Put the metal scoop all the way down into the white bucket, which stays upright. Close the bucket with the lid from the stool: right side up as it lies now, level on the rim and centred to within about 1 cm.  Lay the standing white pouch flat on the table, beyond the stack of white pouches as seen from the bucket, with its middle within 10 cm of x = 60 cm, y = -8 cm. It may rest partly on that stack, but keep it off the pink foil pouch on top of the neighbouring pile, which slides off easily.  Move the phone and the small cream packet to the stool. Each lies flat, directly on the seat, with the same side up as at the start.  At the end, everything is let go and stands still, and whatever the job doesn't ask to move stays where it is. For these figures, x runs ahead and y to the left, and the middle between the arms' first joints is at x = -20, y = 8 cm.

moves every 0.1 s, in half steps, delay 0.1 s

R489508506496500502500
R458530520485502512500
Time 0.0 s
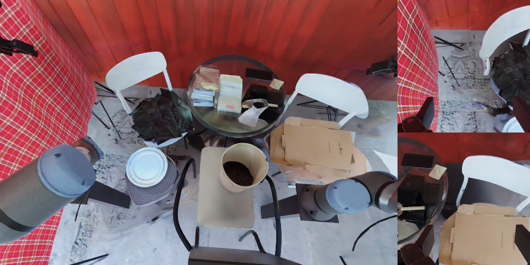C564 R662631372501586550600503493088 L351633392502587549600500496087

R410562536467506526500
R365590548451512539500
R333612548433518547500
R312626541421526546500
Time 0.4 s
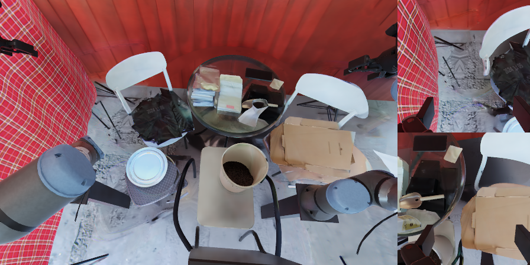C564 R641645379484595526597520484088 L351633392502587549600500496087

R302630532411534544500
R301628522406538536500
R313618516405542528500
R330606510410540520500
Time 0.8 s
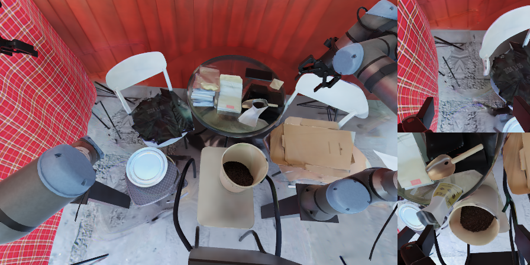C564 R610666383463592483585525453088 L351633392502587549600500496087

R358588508421538512500
R392568506436530506500
R432542505460520503500
R468518502482508500500
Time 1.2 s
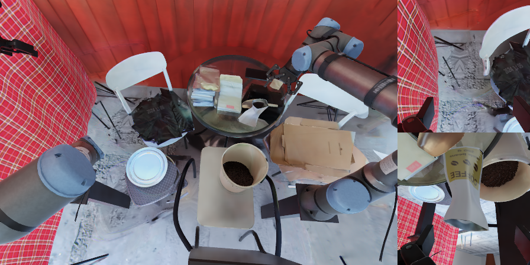C564 R585682384449572452569501428088 L351633392502587549600500496087

R492504501
hold
hold
hold
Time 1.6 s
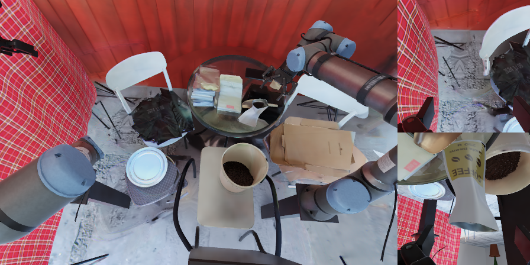C564 R584682384449571451569500427088 L351633392502587549600500496087

R493510495
R487518490
R484522486
R484518486
R484520486
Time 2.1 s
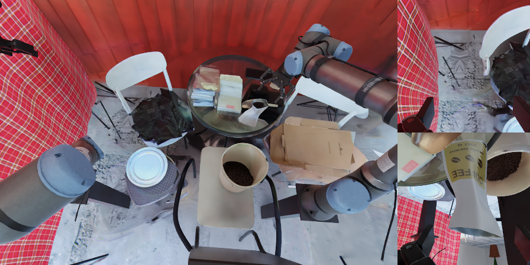C564 R582685383449571451569500427088 L351633392502587549600500496087

R486516488
R486516486
R484518484
R486514488
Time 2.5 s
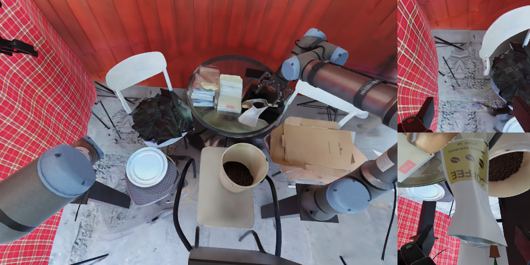C564 R579688381449571451569500427088 L351633392502587549600500496087

R489514489
R488514487
R484522482
R482520482
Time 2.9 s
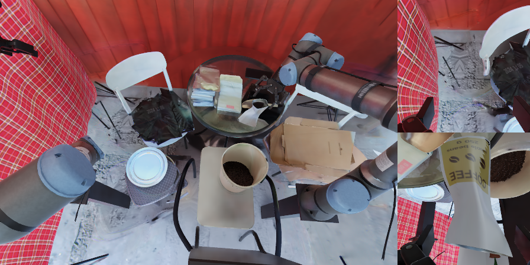C564 R577692378449571451569500427088 L351633392502587549600500496087

R484520484
R484520484
R488516487
R489512489
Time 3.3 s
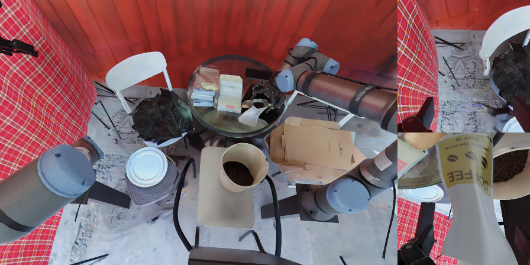C564 R574695376449571452569500427088 L351633392502587549600500496087

R495506495
R498504496
R500502498500498500460
R500502498500498500460
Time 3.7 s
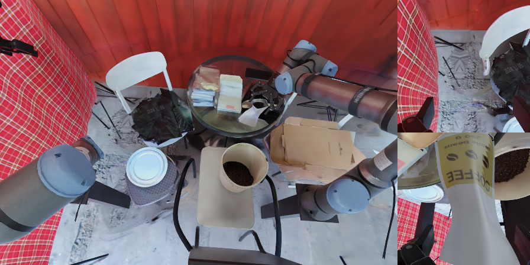C564 R573696375449571452569500427086 L351633392502587549600500496087

R500500498500498500460
R500500500500500500460
R500500500500500500460
R500500500500500500460
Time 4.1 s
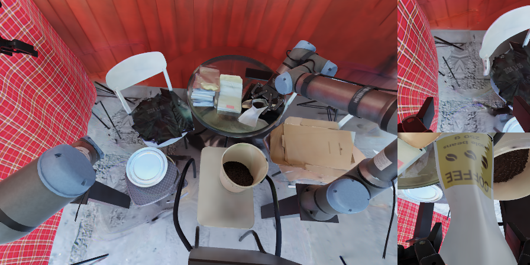C564 R573696375449571451569500428072 L351633392502587549600500496087

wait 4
R500460500
R500422500
R498392512506490503490
R497398521513482504490
